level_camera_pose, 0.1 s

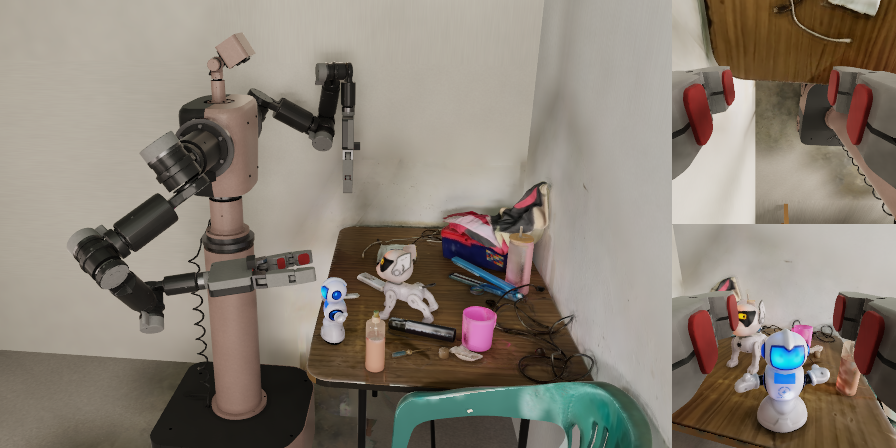R -67 659 1491, 99 -11 10, 10 -1 -99, 106. L 45 657 2205, 0 100 -2, -7 -2 -100, 105. Camera 875, 0 34 94, 100 0 0
R483665623599489510510499401106 L511664801500600498493498400105

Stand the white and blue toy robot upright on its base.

done
